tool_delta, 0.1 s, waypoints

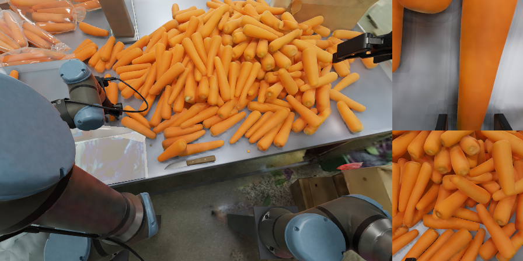R 357 319 314, 1 88 48, 100 -1 -1, 87. L -359 724 367, -6 100 5, 96 5 28, 42. Camera 747, 1 92 40, 100 -1 0

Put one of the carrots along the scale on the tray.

L516502500499500505511
